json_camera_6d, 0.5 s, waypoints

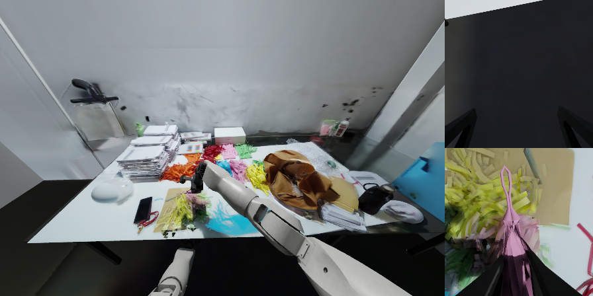R -184 270 791, -42 75 50, -14 -60 79, 28. L -229 649 955, -8 10 99, 99 15 7, 89. Base. Camera 775, 0 -84 -55
{"right": {"position": [-0.184, 0.270, 0.791], "rotation": [-0.896, -0.263, -0.357, -0.137, -0.602, 0.787], "gripper": 0.028}, "left": {"position": [-0.229, 0.649, 0.955], "rotation": [0.142, -0.984, 0.110, 0.987, 0.150, 0.066], "gripper": 0.089}, "base": [0.000, 0.000, 0.000]}

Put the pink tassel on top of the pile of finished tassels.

{"right": {"position": [-0.192, 0.271, 0.788], "rotation": [-0.893, -0.260, -0.368, -0.149, -0.599, 0.786], "gripper": 0.022}, "left": {"position": [-0.229, 0.649, 0.955], "rotation": [0.142, -0.984, 0.110, 0.987, 0.150, 0.066], "gripper": 0.089}, "base": [0.000, 0.000, 0.000]}
